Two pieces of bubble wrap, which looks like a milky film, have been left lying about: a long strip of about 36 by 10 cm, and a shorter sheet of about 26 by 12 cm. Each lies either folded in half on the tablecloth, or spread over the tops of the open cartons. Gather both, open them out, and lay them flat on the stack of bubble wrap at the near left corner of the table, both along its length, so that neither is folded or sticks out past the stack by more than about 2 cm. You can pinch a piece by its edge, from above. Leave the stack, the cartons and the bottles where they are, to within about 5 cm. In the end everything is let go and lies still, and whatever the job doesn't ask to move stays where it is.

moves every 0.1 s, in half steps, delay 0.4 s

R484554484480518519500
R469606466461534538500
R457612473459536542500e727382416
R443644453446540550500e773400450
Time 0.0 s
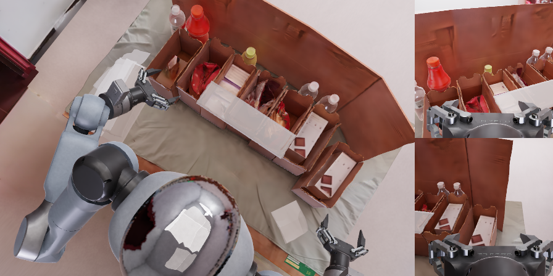C579 R603783244534559573590502456104e510733131 L475782351567557548557502418104e396748229

R432670437435546559500e776456510
R427688421426550567500e746522559
R428694409418552568500e708568595
R432692406417552569500e668596621
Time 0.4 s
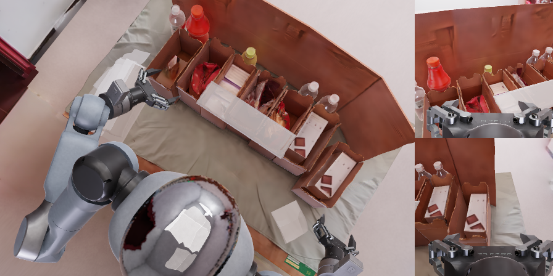C579 R600799241533578553576511436104e529729127 L475782351567557548557502418104e396748229

R459628428437534547500e609570591
R488562458464514522500e559534552
R509514492491502502500
hold
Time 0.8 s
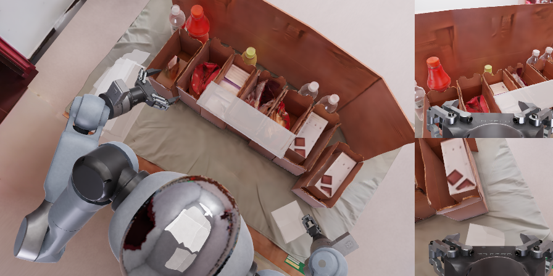C579 R588827232509598515550509414104e558731133 L475782351567557548557502418104e396748229

hold
hold
hold
R502548496500498500467
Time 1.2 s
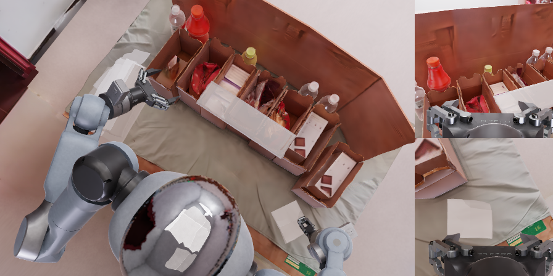C579 R586835227500600499544499410104e568738142 L475782351567557548557502418104e396748229

R500598490500496500467
R490622482500498503460e504520517
R493622482500498503460e518514524
R503570482497498500471
R500522490497500500486
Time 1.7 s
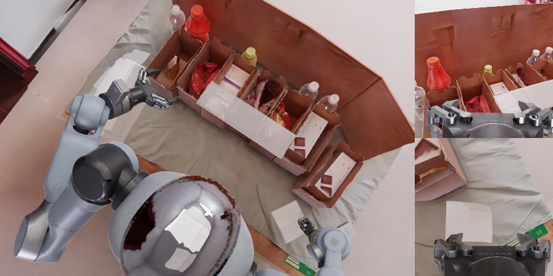C579 R586847226500600500545500411071e568741144 L475782351567557548557502418104e396748229

hold
hold
hold
hold
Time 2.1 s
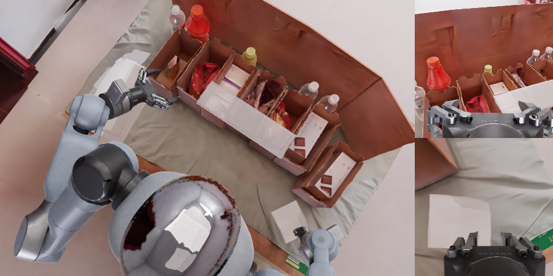C579 R586859224500600499546499411038e568743146 L475782351567557548557502418104e396748229

R498518501
R500536500
R497540497e524498516
R500532497e537490516
R505516496498500501463
R500506497498500501463
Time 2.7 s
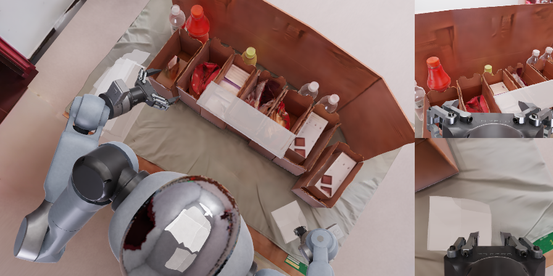C579 R586863224501600500547500412038e569744147 L475782351567557548557502418104e396748229

R501502494500500500476
R499500496500500500493
R500500497500500500493
R499500498500500500493
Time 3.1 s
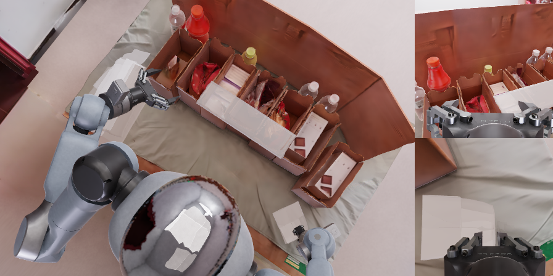C579 R586867224500600500546499411009e572744149 L475782351567557548557502418104e396748229

R497478503
R495456507
R492430522e537460495
R484414531e546454499
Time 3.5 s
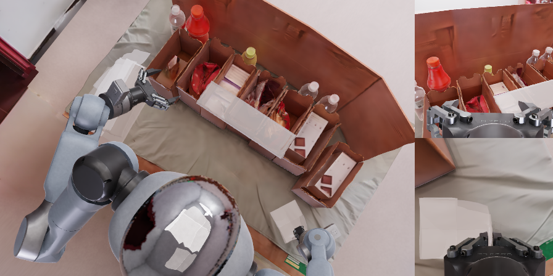C579 R586866224500600499546499411009e573742149 L475782351567557548557502418104e396748229

R490442526
R494480515
hold
hold
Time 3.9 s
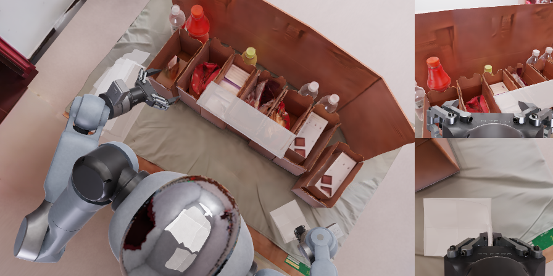C579 R585854226500600498546498411009e576739148 L475782351567557548557502418104e396748229

hold
hold
hold
R469490538500464500493
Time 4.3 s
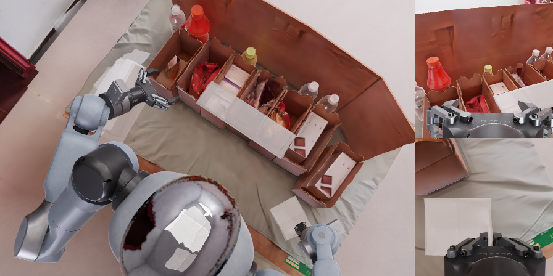C579 R584852228501600500546499411009e579738149 L475782351567557548557502418104e396748229

R439480577500430500493
R425476604503418503493
R433480597503416500493e623472627
R450486583503408497493
R452490576500398497493e642404709
R453492575499384496493e626380762
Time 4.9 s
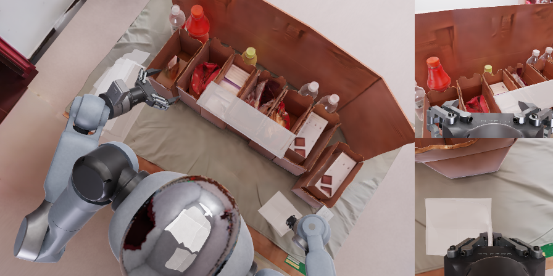C579 R573850239499600499578500437009e585739158 L475782351567557548557502418104e396748229

R456494575498372494493e594364801
R468498571498364491493e550356817
R481500568500362487493e498360805
R488502564499370486493e455388756
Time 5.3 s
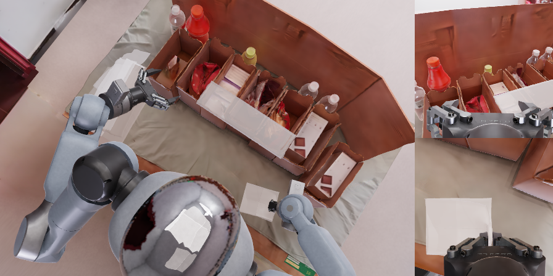C579 R559848255497600502599504486009e604729191 L475782351567557548557502418104e396748229

R479506562500394490493
R458512553500404497493
R452514552502404499493
R455516553502404496493e397468617
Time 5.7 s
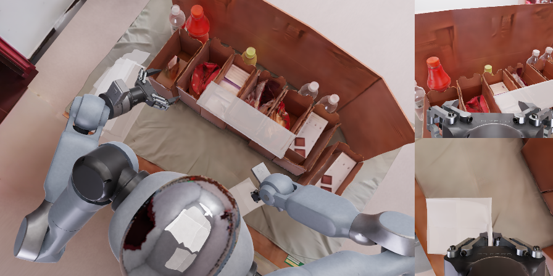C579 R549848269499600500572501569009e607711238 L475782351567557548557502418104e396748229

R454518551502404496493
R450520549500404497493
R447522549502406499493e491568492
R444534542500426500493e496586480
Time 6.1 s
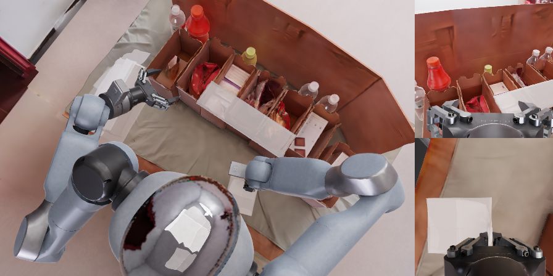C579 R537851279499600500508500600009e591704266 L475782351567557548557502418104e396748229

R450544536500444500493
R465546527501470502493
R480544519502486499493e491566479
R493538511e498560473
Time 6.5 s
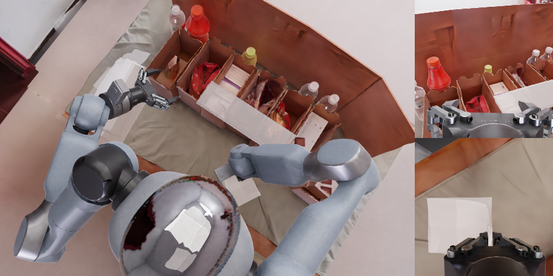C579 R526855289500600500444500583009e582711272 L475782351567557548557502418104e396748229

R494532502
R503518503500502500529
R503506503500502500529e504512489
R501500504500500500522e504508492
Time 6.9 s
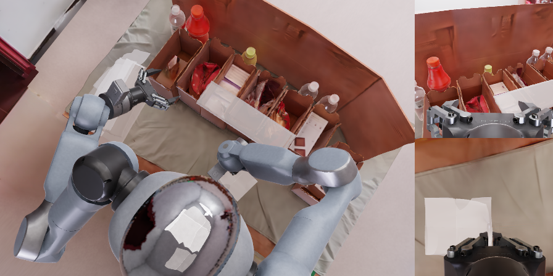C579 R520864292500600501431500573009e580724269 L475782351567557548557502418104e396748229

R501502502500500500506
R501500504
hold
hold
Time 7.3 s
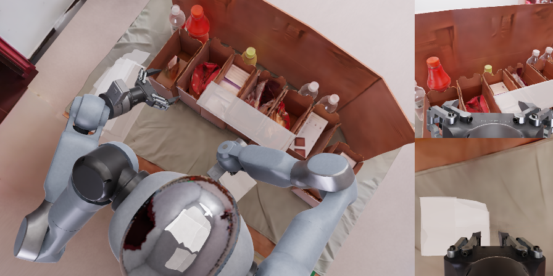C579 R520866292500600500432500573035e580728267 L475782351567557548557502418104e396748229

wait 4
R509446492500504500500
R517390486500508500500
R546390459501532502517e597462420
R571418429500556503517e612494368
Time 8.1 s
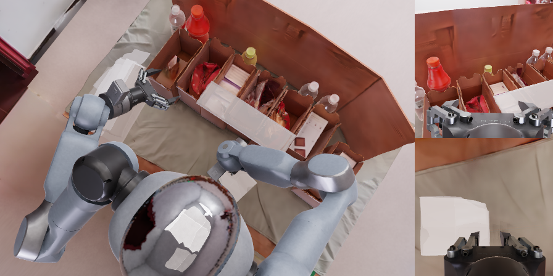C579 R520866292500600500432500573036e583726265 L475782351567557548557502418104e396748229

R585442399495566504525
R577442408500564503517
R584450410501566502520
R585454411503568503512e532546247
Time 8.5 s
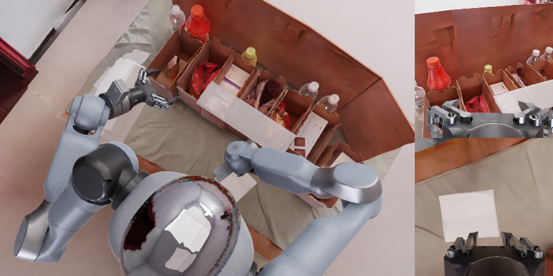C579 R533848285502600501453500588050e596720252 L475782351567557548557502418104e396748229

R588464409500572503514e464614177
R597472391498584504509e406608183
R619472381498594501512e367576210
R642472364496602498508e336554236
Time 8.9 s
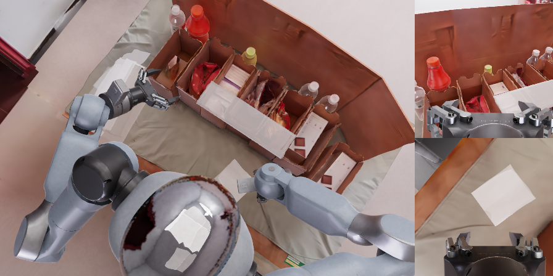C579 R552837268502600502497498600075e608722216 L475782351567557548557502418104e396748229

R661470346495610497512e308544265
R678470326492618496508e284542295
R690468309492626496512e267548335
R696468294490632498508e263558382
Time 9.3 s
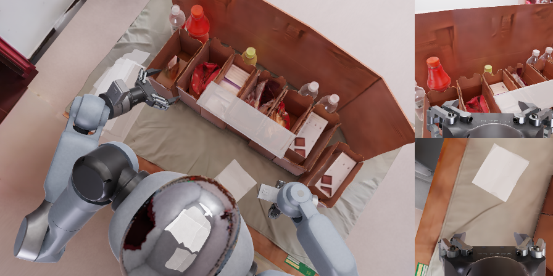C579 R563833257498600503539498592089e595738174 L475782351567557548557502418104e396748229

R650478321490602498505e320538421
R594490363490566498500e385516452
R529500435494524499500e456502482
R499500493
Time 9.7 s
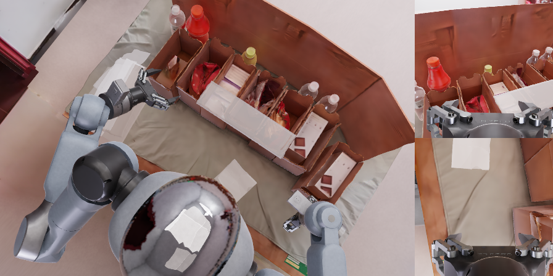C579 R588828238500600504585498553103e569747151 L475782351567557548557502418104e396748229

hold
hold
hold
hold
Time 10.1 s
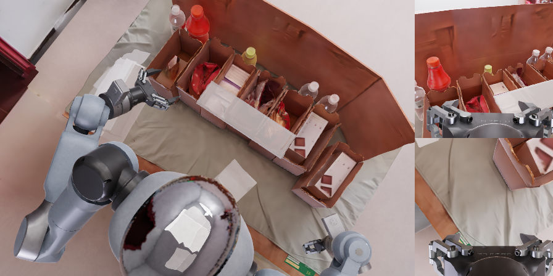C579 R596828225501600500593499536103e555750145 L475782351567557548557502418104e391747235

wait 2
L513504500499530514500
L524508498500560528500
L522510508502570534500
L521514506500570534500e410422717
L521514506500570534500e441404723
L519514505498570535500
L521514506498568535500
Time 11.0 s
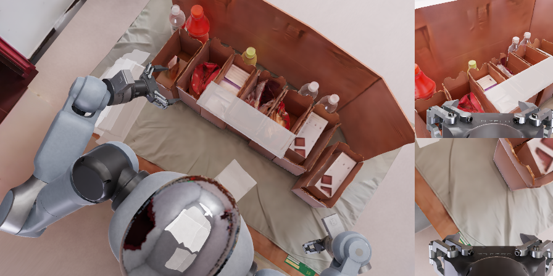C579 R596828225501600500593499536103e555750145 L479783349569569523524508403104e381741257

L520514509501568536500
L518514509509570529500
L511512514513570523500
L505516512520572517500
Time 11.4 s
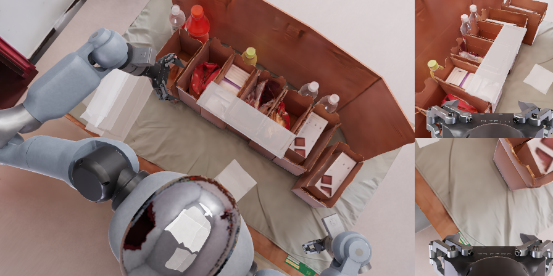C579 R596828225501600500593499536103e555750145 L485786349549586485463506407104e378709307

L509522505523576512500
L514520499522574508500
L520514502522572505500
L521512501522572505500
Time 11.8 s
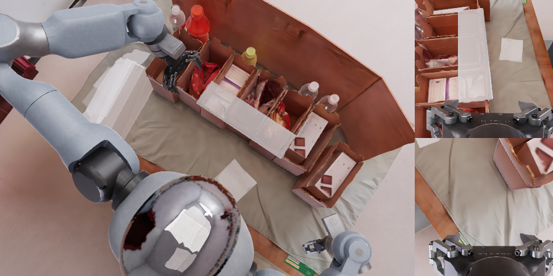C579 R596828225501600500593499536103e555750145 L489787351529593477424507435104e393675335

L521512501522574505500
L523510496519574505500
L523512496519574505500
L523512496522574505500
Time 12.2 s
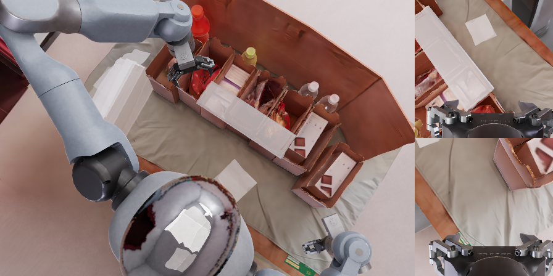C579 R596828225501600500593499536103e555750145 L493790353511598484401510493104e415662345

L523512494522574505500
L512506490510542502500
L501502489498510501500
L499502498
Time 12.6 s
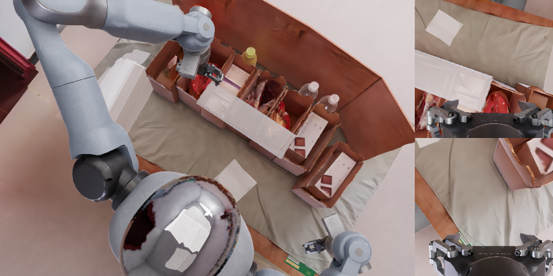C579 R596828225501600500593499536103e555750145 L497792354502600496409503542104e426658348

hold
hold
hold
hold
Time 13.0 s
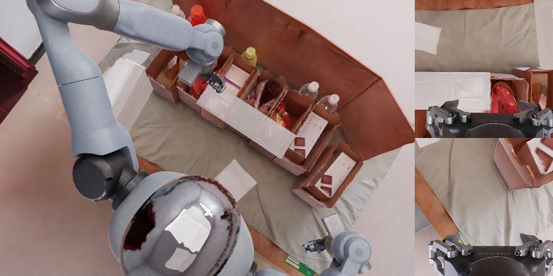C579 R596828225501600500593499536103e555750145 L499793353500600500419500558104e430658349

L502532506500498500465
L503564513500498500465
L500580516501498502460
L502578519501496502460
L500546510500498500470
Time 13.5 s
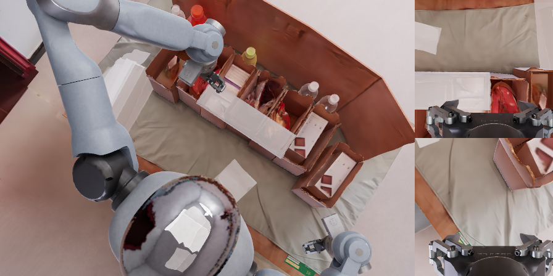C579 R596828225501600500593499536103e555750145 L499795354501600500418501558095e432660350

L499514506500500500484
hold
hold
hold
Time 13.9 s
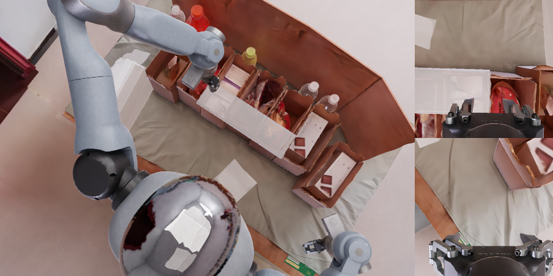C579 R596828225501600500593499536103e555750145 L499809356500600500417500556040e437666354

hold
L499526498
L497552497
L495550497
L498534501
L503514503502500499464
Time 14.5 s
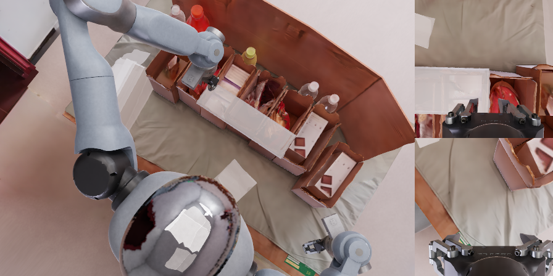C579 R596828225501600500593499536103e555750145 L499813356501600500417501556036e439669355

L501504502500500500464
L500500500500500500476
L501500502500500500493
L500500500500500500492
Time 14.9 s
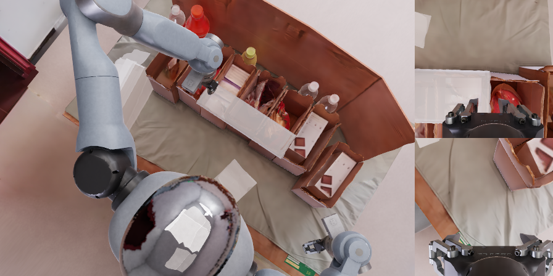C579 R596828225501600500593499536103e555750145 L499818356501600500417500556024e441672356

L500500500500500500492
hold
hold
hold
